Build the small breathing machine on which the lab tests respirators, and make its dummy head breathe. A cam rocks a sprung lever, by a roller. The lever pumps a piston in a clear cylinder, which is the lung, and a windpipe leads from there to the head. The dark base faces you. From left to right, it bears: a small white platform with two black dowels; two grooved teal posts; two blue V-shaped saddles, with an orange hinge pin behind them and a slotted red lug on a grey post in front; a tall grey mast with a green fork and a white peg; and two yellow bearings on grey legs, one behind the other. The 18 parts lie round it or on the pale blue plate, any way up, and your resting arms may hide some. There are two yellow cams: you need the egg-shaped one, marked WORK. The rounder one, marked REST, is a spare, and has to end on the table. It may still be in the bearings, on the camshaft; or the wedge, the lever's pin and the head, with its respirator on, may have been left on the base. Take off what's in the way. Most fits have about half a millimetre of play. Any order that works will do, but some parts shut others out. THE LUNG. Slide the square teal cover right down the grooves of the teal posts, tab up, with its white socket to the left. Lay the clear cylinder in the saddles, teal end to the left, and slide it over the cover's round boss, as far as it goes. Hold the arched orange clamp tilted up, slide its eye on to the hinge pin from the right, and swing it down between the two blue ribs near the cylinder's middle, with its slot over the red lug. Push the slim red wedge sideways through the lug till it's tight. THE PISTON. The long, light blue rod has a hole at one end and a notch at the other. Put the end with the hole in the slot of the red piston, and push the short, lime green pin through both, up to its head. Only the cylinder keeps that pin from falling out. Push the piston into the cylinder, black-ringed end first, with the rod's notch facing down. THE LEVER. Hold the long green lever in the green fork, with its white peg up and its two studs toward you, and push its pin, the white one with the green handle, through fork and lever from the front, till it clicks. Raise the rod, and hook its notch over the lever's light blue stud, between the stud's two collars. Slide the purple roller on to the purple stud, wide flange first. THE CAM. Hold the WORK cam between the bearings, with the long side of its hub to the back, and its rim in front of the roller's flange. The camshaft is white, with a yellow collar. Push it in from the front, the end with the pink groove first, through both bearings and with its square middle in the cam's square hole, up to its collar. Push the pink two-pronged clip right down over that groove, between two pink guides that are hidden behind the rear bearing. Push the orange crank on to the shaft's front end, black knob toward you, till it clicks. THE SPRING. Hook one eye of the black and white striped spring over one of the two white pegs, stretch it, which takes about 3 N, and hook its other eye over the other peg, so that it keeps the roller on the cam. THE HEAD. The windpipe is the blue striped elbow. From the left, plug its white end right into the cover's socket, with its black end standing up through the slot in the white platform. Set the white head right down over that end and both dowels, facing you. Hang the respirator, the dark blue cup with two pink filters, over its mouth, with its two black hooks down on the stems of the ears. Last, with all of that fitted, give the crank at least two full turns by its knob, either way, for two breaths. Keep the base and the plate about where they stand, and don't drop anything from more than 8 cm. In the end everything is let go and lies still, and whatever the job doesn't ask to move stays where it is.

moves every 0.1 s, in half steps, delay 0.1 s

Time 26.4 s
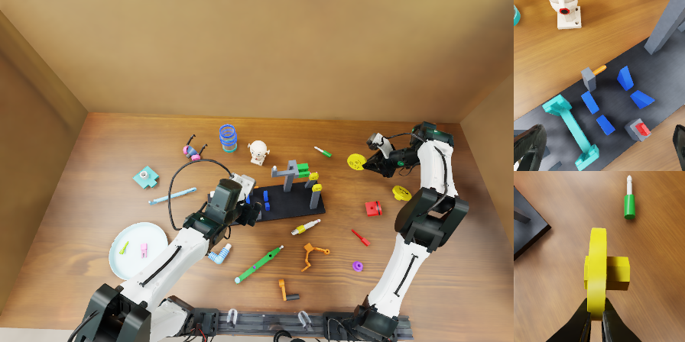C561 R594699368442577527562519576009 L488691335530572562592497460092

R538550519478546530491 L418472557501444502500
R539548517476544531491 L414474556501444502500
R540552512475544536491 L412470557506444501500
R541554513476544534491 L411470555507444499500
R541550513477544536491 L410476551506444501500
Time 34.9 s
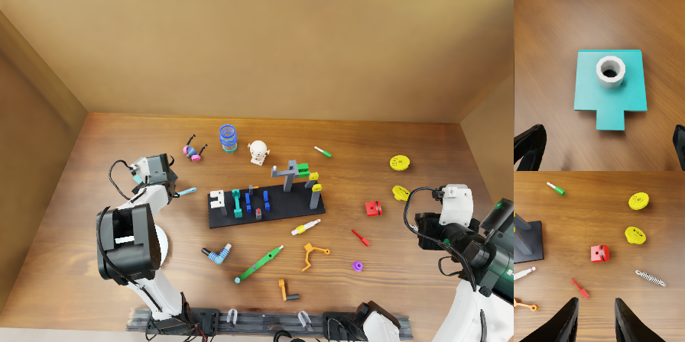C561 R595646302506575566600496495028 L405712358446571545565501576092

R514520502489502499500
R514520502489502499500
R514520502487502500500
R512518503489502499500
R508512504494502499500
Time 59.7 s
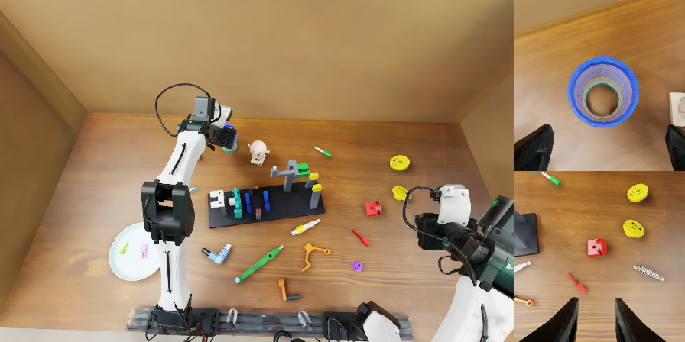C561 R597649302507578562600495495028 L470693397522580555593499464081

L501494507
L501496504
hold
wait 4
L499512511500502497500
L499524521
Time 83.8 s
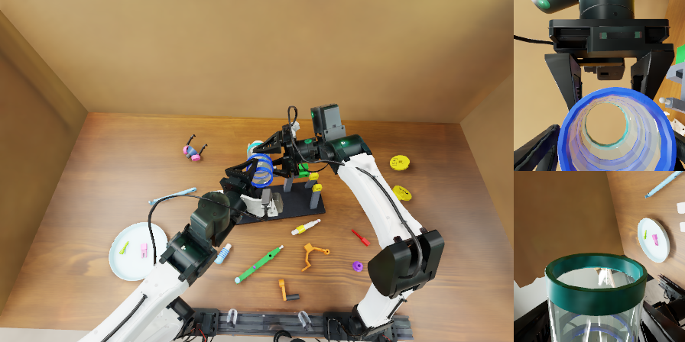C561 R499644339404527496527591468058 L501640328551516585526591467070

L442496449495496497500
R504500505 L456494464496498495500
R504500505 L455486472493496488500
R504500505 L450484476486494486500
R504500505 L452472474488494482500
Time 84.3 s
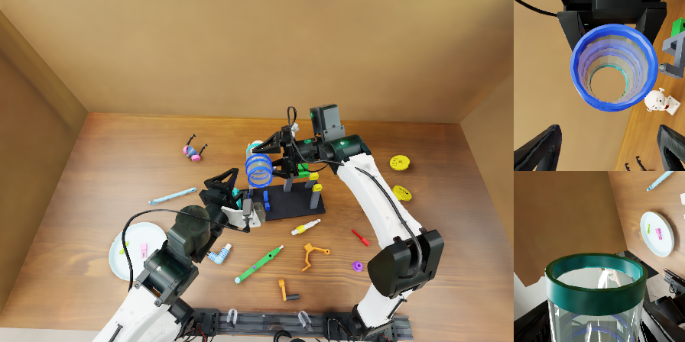C561 R499644339404527495527590465058 L487641322542523588528589463070

R504500505 L449464471489492476500
R504500505 L445470469483490475500
R502500503 L464478475485494478500
R514512517508504494490 L469474476486494476500
R524524530513506487490 L463482476482490474500
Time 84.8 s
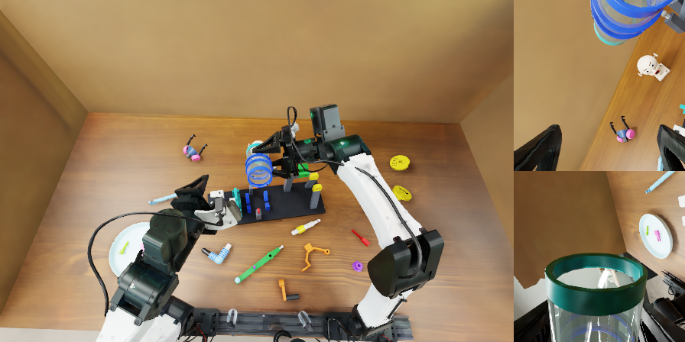C561 R499645339404528497528590466058 L473641319530532590540582458070

R504532518522498483490 L454490478476484473500
R479540506531490481490 L458490480475484469500
R466548496535484477490 L462488481477482467500
R456546486537480476490 L466488483478482466500
R456538484541478478490 L472488484478482466500
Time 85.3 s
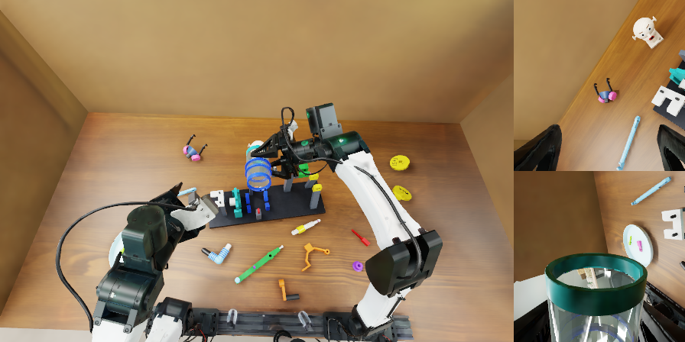C561 R498647338408538498538590480058 L459645315515547587556569453070

R460532485542478479490 L473484486480480465500
R462530484541476480490 L476482489484480464500
R461528483541476480490 L477482490486478463500
R460528485542474482490 L477482490486478463500
R462530484540474483490 L477480493486476463500
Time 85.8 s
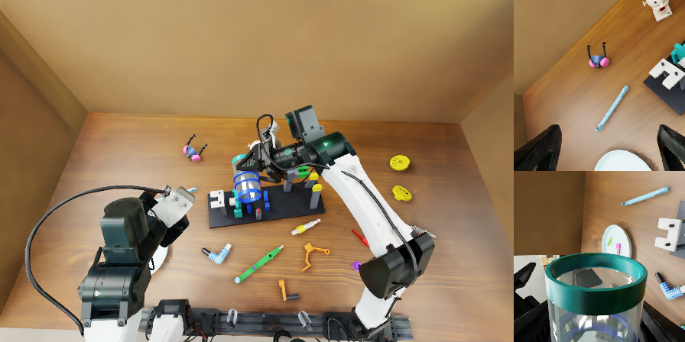C561 R490648332413549496549587511058 L447646312503560580575551458070

R465530485540474483490 L478480497489476463500
R465530485539474482490 L479480499490476462500
R466528486539474482490 L477482500492474461500
R467526488539472482490 L477480500495474461500
R470528488539472482490 L476482501497474461500
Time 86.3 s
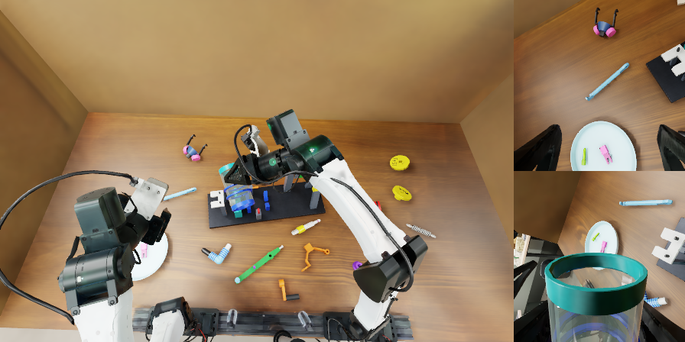C561 R483649326419559496552574543058 L434647310494572569592530476070

R470530491540472483490 L476480501499474463500
R471530492539472482490 L483490498500476464500
R474532493536470481490 L489496493501478469500
R475532494536470481490 L497496492503482472500
R475534497539470482490 L498488494506484475500
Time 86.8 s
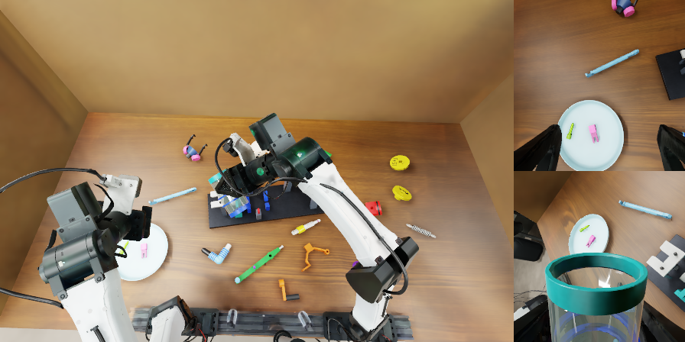C561 R478649322425566497547556569058 L425650308491579561599514497070

R478536497539468482490 L508484501507492479500
R479536499538468480490 L515482506510500484500
R482540504537468479490 L520480509511504488500
R482542506537468479490 L520480509511506488500
R486546508535468477490 L520480509511506488500
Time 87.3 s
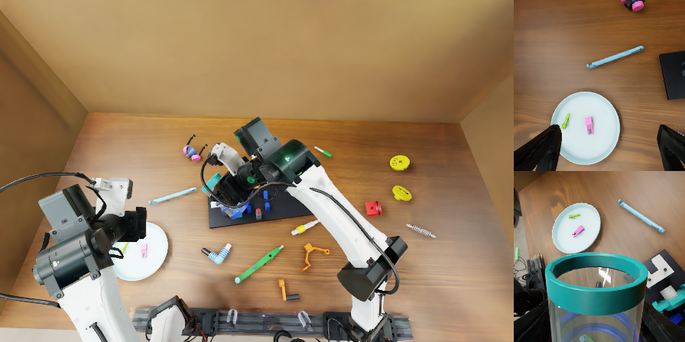C561 R475651320432573500535533588058 L424650306491580559599510503070

R487548510534466475490 L522480511510506490500
R493552513533466474490 L519482508509506493500
R494556518533466474490 L515488506508504494500
R500562523533466471490 L511494504503504495500
R506566526532466470490 L507496502
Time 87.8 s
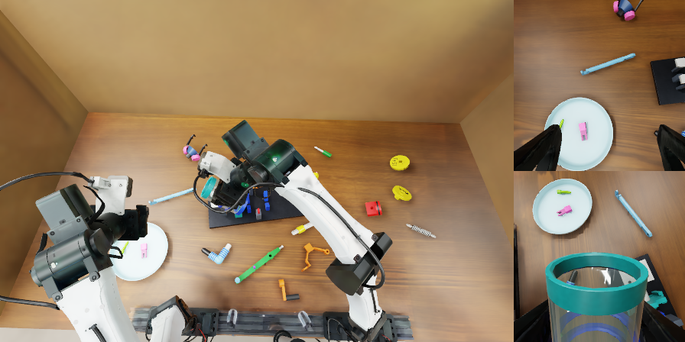C561 R474656321441581503519510598058 L426648308495578563600505501070

R521574539528468465490 L503496500
R535578551524472463490
R529566546519480472490
R537570547515480470490
R549578548514480466490
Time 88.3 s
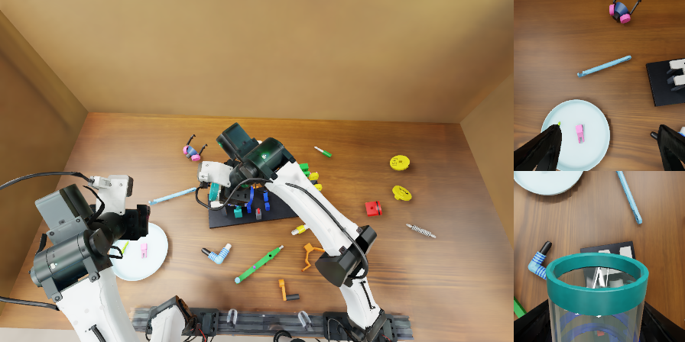C561 R478664326454588507502493600058 L426648308496577563600504500070

R542576543509484470490
R548586538504486466490
R556594529497488464490
R567608526493490459490
R559602522491492463490
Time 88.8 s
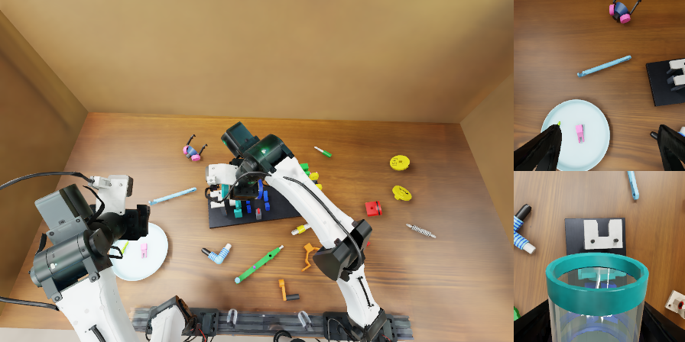C561 R484672332465593508492488599058 L426648308496577563600504500070

R564598523490494465490
R571592522490494465490
R571586522491496466490
R564582523494498469490
R545554515498498478490
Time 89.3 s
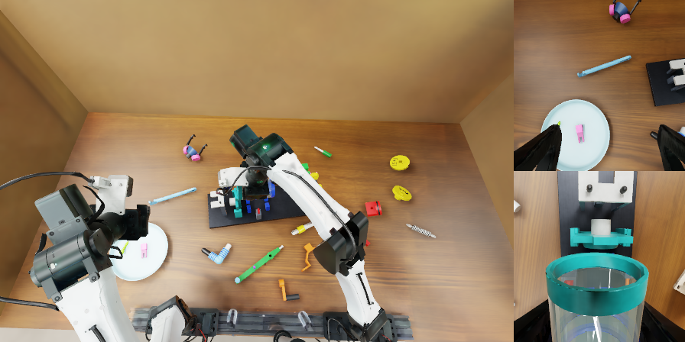C561 R494683336479598506487491599058 L426648308496577563600504500070

R530528512504498489490
R523528510502500493490
R522530505501500494490
R522526505
R521526507
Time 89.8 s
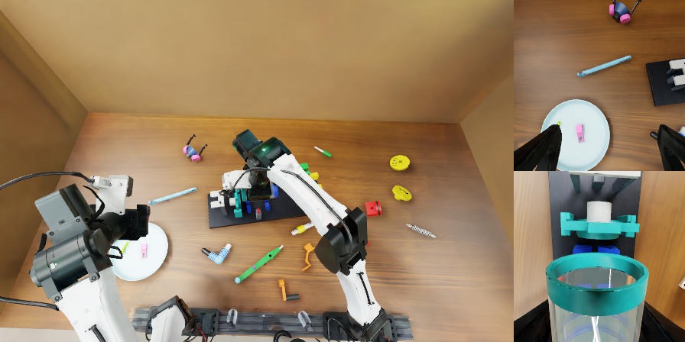C561 R496690338483598507485491599058 L426648308497577563600504500070

R521540504497502492490
R521554504495502491490
R516566498491502489490
R512570493490500487490
R512564493490500487490
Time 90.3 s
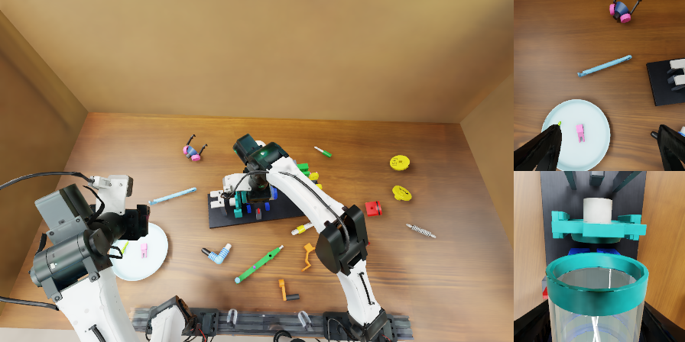C561 R496695339483598507485491598058 L426648308496577563600505500070

R510568490490500487490
R507570487490500487490
R507570487490500487490
R507570487490500487490
R506568488490500487490
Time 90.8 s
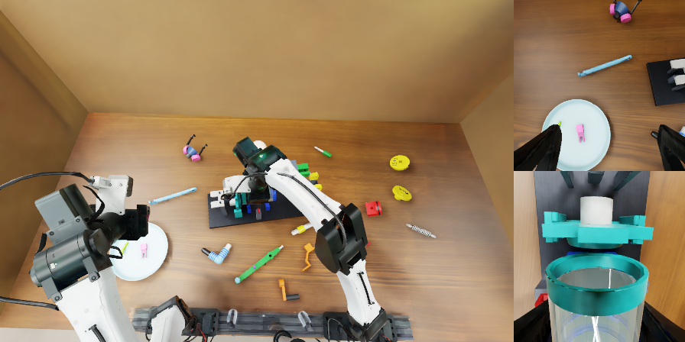C561 R495700339483598507485491598058 L426648308496578563600505500070

R507568487490500487490
R509562485490500487490
R507552489491500489490
R503544495495502491490
R500540497497502492490
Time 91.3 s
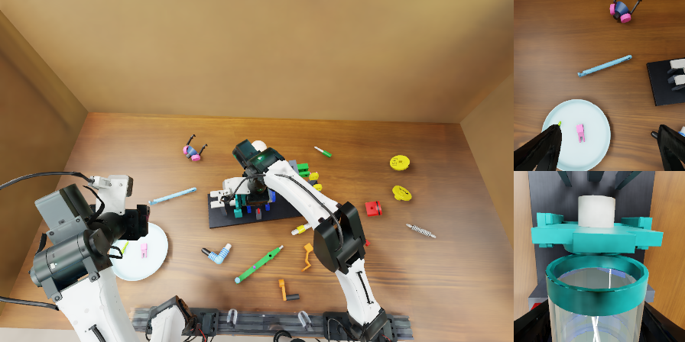C561 R495702340483598507485491598058 L426648308496578563600505500070

R503540495495502491490
R507542489493500491490
R507542489493500491490
R507542489493500491490
R507542489493500491490
R507538489494500489490
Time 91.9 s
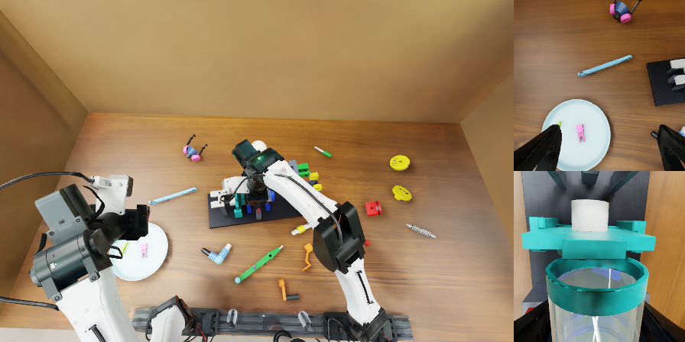C561 R494704340483598507485491598058 L426648308496578563600505500070

R507526492495500491490
R505512496
R504502499
hold
hold
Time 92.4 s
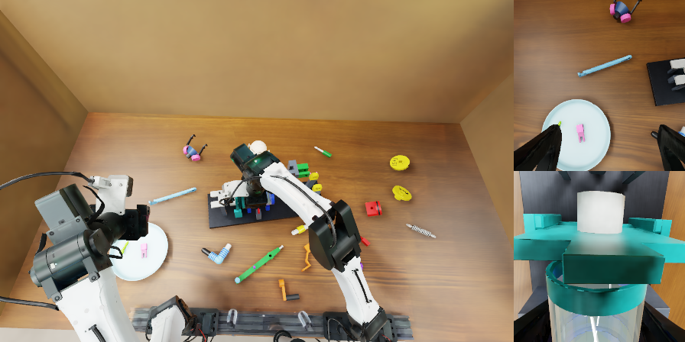C561 R495708339486599505485493599058 L426648308496578563600505500070

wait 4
R498502501
R497506500
R497510500
R497512500
R496512501
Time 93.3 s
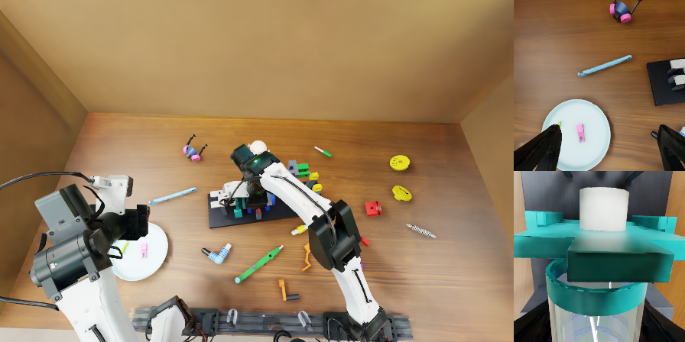C561 R495708339487599505485493599058 L426648308496578563600505500070

R494512502
R482500504505498503490
R471486505507498505490
R470486501505498503490
R472486504505498503490
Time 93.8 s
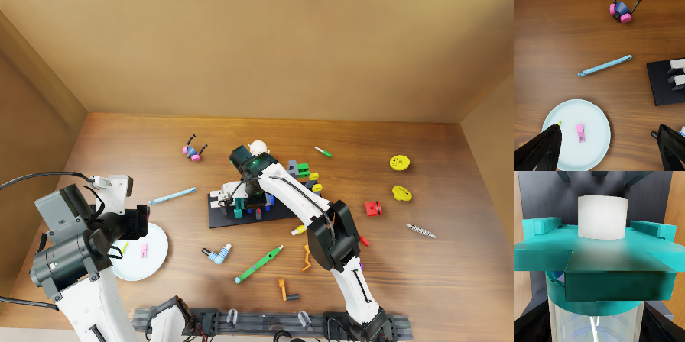C561 R494709339488599506485492599058 L426648308496578563600505500070

R470486504505498506490
R468484502503498508490
R472490497500498510490
R477498493496498511490
R473496491497496512490
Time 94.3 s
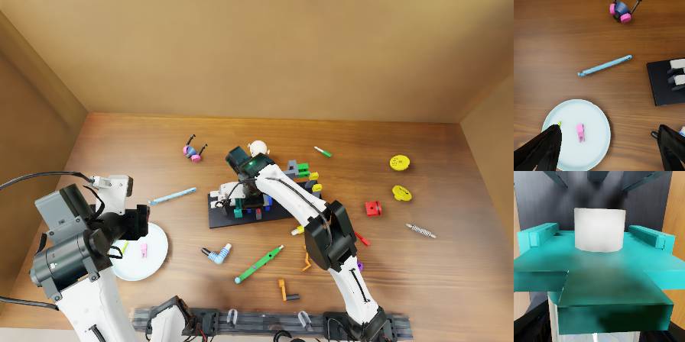C561 R493709339489599507485492599058 L426648308496578563600505500070

R468494489496494514490
R470494488497494512490
R474494490496496511490
R481496492496496508490
R488498494498498507490
R492498496497498505490
R499500498497500505490
R503502500497500502490
R507502502
R507502502
R506502501
R503502500
R506502501
R504502502
R503502500
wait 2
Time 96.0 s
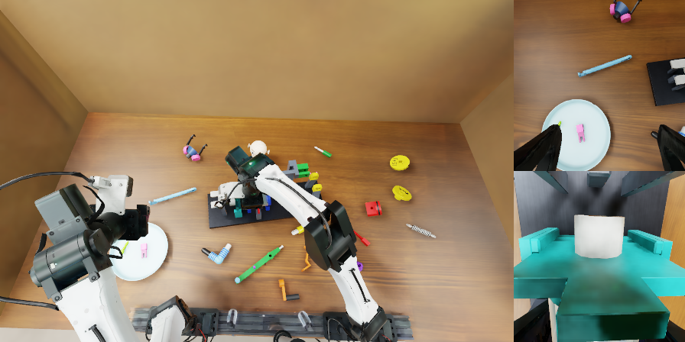C561 R492709339487599506485492599058 L426648308496578563600505500070

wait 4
R487498493500498503490
R473494488501496507490
R469494486499494508490
R469492486499496508490
R469492486499496508490
R470492488499496508490
R473488498503498510490
R476484509506500511490
R477500493499498506490
R477514477494494502490
R477506477495494504490
R477498477497494505490
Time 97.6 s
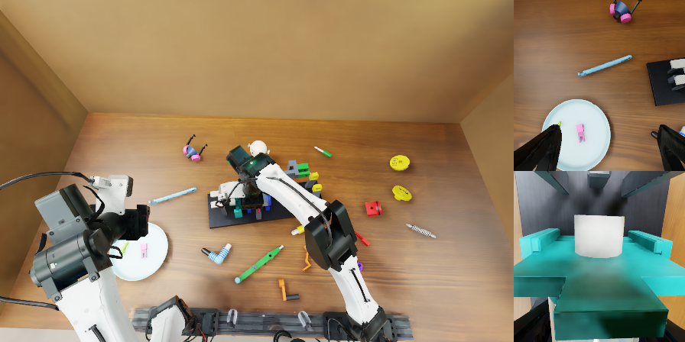C561 R492709339486599505486493599058 L426648308496578563600505500070

R478490489499496508490
R480480501503498510490
R478484505505498509490
R476488509505500509490
R479498496501498507490
R479506486498496504490
R478512479494494502490
R478514479494494502490
R485510484496496501490
R488508489
R492506493498498501490
R496502498
R500502500500500500490
R504500502
R503500500
R501500502
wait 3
R501498502502500499514
R501498502502500499506
hold
R501498507
R501498504
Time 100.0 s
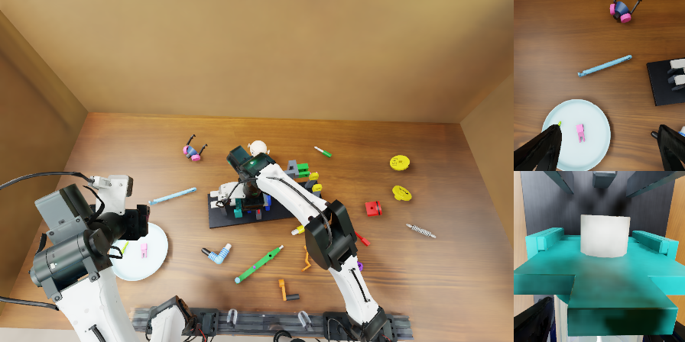C561 R492709338486599504485494599064 L426648308496578563600505500070

R501498504
R501498504
R499452511509502505500
R495402517517500512500
R497386515517500512500
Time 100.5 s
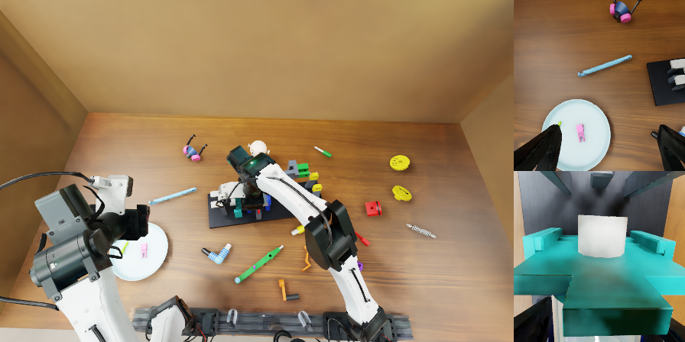C561 R492709339486599505485493599064 L426648308496578563600505500070

R500376513519500511500
R489368509527494512500
R481366502534488511500
R486350498539488510500
R489332493543486512500
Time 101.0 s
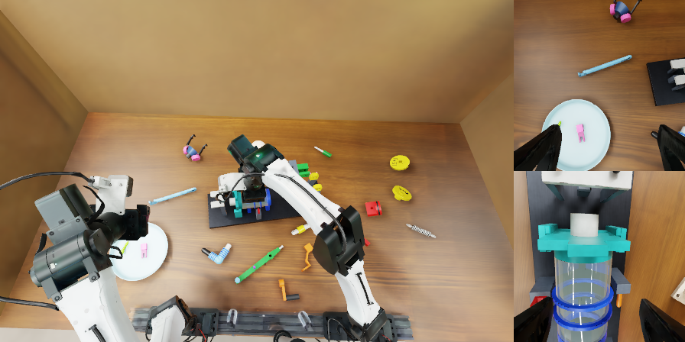C561 R492690341482597517484480597064 L426648308496578563600505500070

R499326483543488512508
R509328475543490512508
R521348463537492509500
R531368452531494504500
R542382441527496504500
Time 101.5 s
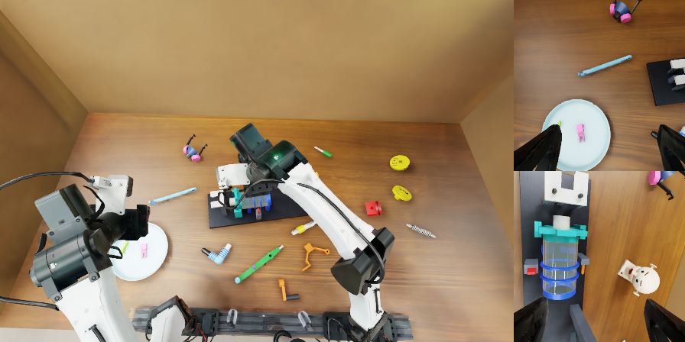C561 R494664338474590536481459589071 L426648308496578563600505500070

R551390436522500505500
R560410440517504505500
R567428447512506506500
R573448450508510504500
R552468466504508502500
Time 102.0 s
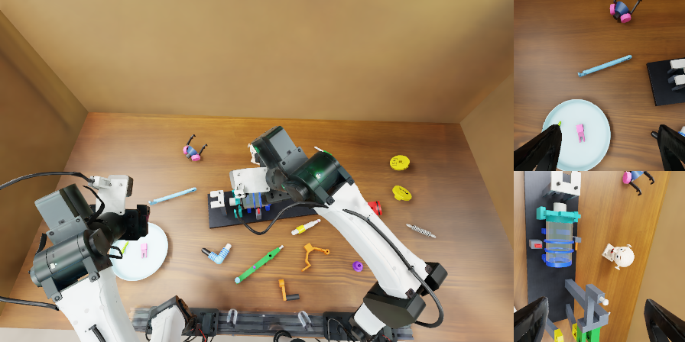C561 R504646328471583547484448584071 L426648308496578563600505500070

R556490468496510501500
R565510463489510499500
R573518457486510498500
R570522462484508500500
R566532468482508499500
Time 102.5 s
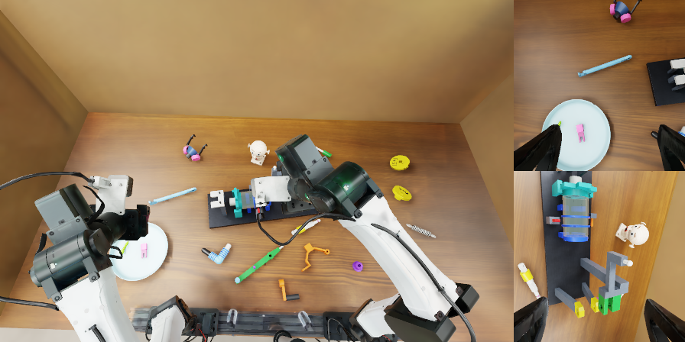C561 R519648322477587544488452587071 L426648308496578563600505500070

R564544475479506496500
R558554482476504496500
R554556488475502494500
R551558490475502494500
R534544491480500498500
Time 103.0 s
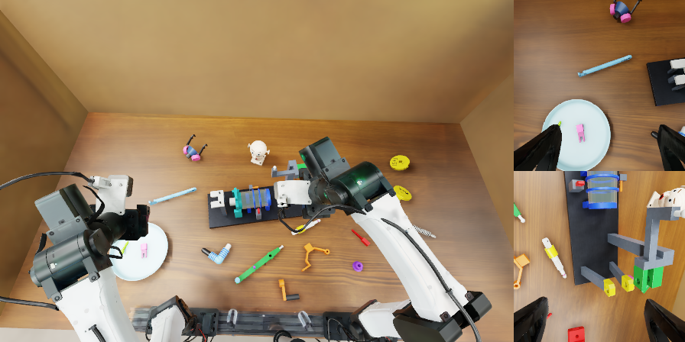C561 R533660321486594532494467594071 L426648308496578563600505500070

R533548494479500496500
R540556496476500496500
R551568500472502494500
R536552497478498497500
R536548500480498498500
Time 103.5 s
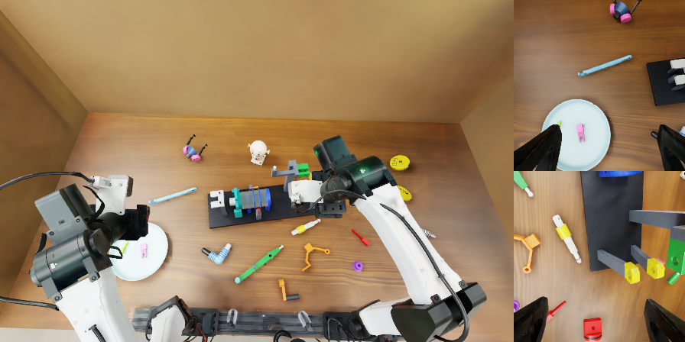C561 R543670323492598520497479598071 L426648308496578563600505500070

R544548504482498499500
R555556508480500498500
R557558511480498498500
R558554512485498497500
R561552513485496497500
